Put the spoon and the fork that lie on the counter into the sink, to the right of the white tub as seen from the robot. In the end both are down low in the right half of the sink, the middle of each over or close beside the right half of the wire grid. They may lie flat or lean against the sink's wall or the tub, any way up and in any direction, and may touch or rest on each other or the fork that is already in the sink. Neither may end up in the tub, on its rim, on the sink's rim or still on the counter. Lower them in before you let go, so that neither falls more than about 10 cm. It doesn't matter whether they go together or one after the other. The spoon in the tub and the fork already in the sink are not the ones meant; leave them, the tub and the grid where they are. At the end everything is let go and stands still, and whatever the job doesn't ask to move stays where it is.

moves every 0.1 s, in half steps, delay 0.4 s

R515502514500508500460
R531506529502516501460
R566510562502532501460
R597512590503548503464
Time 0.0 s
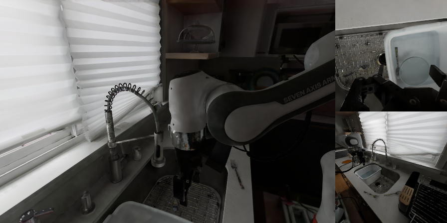C521 R517601339508600496450501414088e629505329

R623512611505558505473
R637512617506564508482
R644514617508568508491
R646516616508570508500
R644518615510570509500
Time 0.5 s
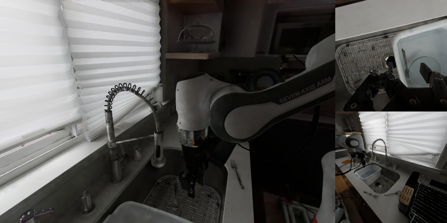C521 R529604353509600495432502427044e636506327

R644520617510568507500
R641526618511568505500
R639532618511568505500
R636544615511568505500
R633552612510568503500
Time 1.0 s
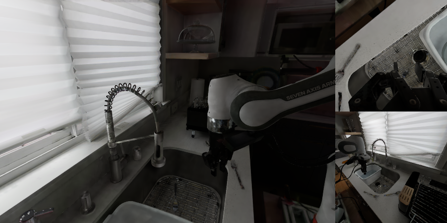C521 R552608374504600494409502458039e648508320

R615566594508554502500
R596574581508540500500
R564572553506522500500
R538566534504512499500
R520544518503506497500
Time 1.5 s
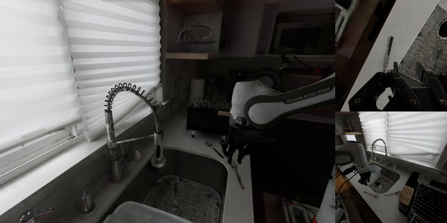C521 R576616396500600497400500499039e651510314

R511524513
R509508513
R509500511
R509498511
R509498511
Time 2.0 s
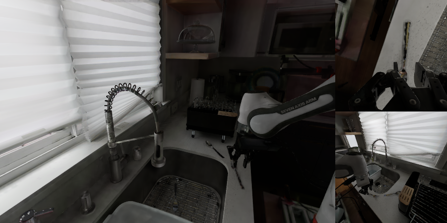C521 R583628401499600498400499507039e648508316

R507498510
R505498505
R503498503
hold
hold
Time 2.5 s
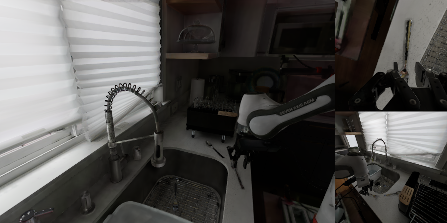C521 R584628402500600500400500508039e647508316

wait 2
R493508494
R489518489500502500500
R487536486
R488552484498504499500
R490554485
R491548487
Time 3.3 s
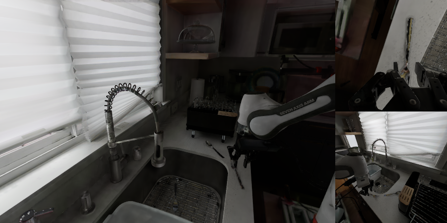C521 R584628403500600500400500509039e646508317

R490532491
R490520491
R490512491
R490508491
R490506491
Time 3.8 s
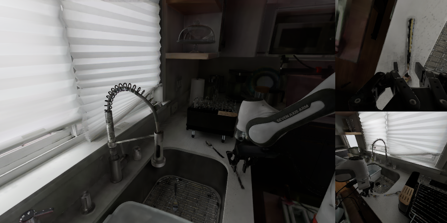C521 R584635402501600501401501511039e644507320

R490506491
R490506491
R492506492
R494504492
R495502495
hold
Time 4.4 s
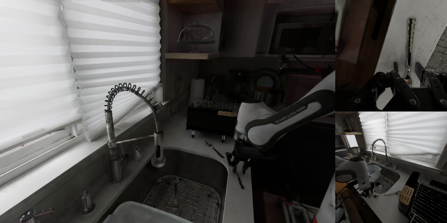C521 R584636402501600500401501510039e643506321

hold
hold
hold
R500500500501498502460
R502500501501498502460
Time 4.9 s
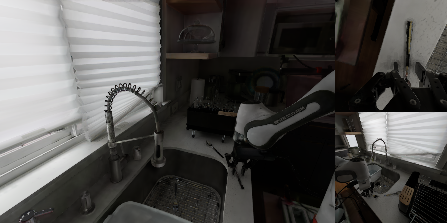C521 R583637401501600499401501511039e642506322

R502500501500498500463
R502500499500498500472
R502498501500498500481
R502498501500498500491
R502498501500498500494
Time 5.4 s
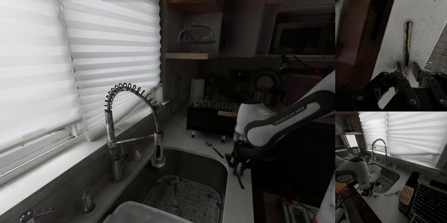C521 R583637401500600500401500511014e642506322

R502498501500498500494
R502484501500498500494
R502468501
R489438501
R477410502
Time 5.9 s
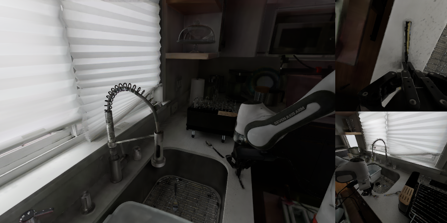C521 R583637401500600500401500511006e643507321

R430406505500504500494
R390416509498506499494
R356452510499508498494
R339486513495510495494
R340540515494512492494
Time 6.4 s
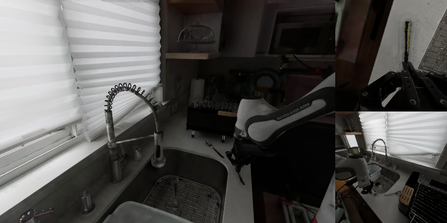C521 R579628402499600501400499509006e644507320

R345580521491512493494
R371624524493512494494
R394654524493512494494
R428672519495512495494
R451680518495510495494
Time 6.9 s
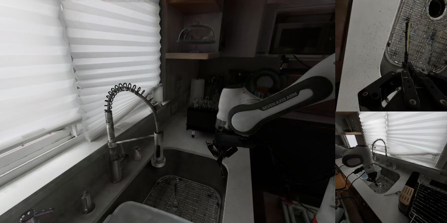C521 R551625402498600502401498511006e632506330

R471682515497506495494
R479680515499504496494
R484668514
R486658515
R486638515
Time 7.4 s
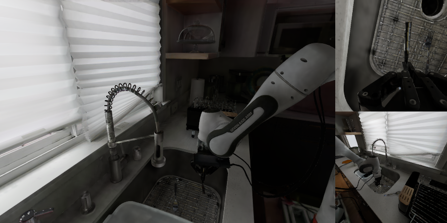C521 R542655403499600500401499515006e610510350

R486622515
R486596515
R488574513
R489548511
R490530512
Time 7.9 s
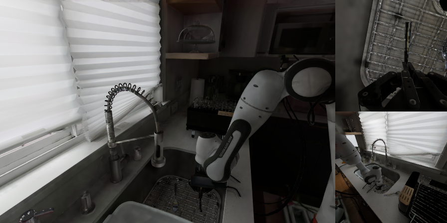C521 R541680403499600499401499515006e595520364

R491518510
R493512509
R496512507
R496512507
R496512505
